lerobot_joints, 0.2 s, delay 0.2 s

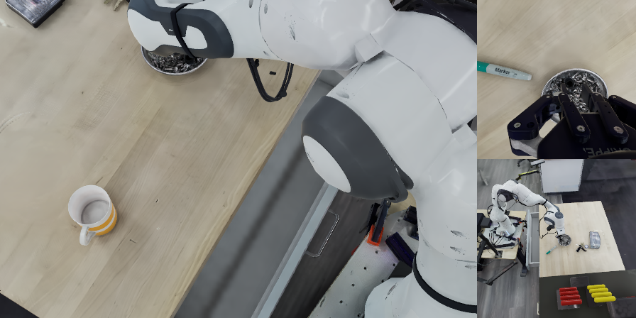R joints -1 22 -13 -112 9 134 10, 610 -147 83, 4 2 -100, 50 87 4, 30. Camera 157 287 1057, 23 -30 -93, -79 -61 0
{"j1.pos": -1.4, "j2.pos": 22.0, "j3.pos": -13.4, "j4.pos": -111.5, "j5.pos": 9.3, "j6.pos": 134.5, "j7.pos": 9.6, "grip.pos": 34}

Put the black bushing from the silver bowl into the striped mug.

{"j1.pos": -1.5, "j2.pos": 25.3, "j3.pos": -13.7, "j4.pos": -108.3, "j5.pos": 7.8, "j6.pos": 132.7, "j7.pos": 8.7, "grip.pos": 34}
